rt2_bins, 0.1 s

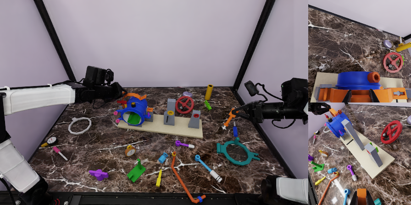R 261 -328 218, 45 76 -47, 67 -64 -38, 9. L 426 148 190, 69 -47 -55, -12 -82 55, 23. Camera -173 -25 634, 76 3 -65, 2 -100 -2

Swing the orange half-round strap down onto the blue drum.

0 128 128 128 128 128 128 255 128 126 127 131 128 128 255
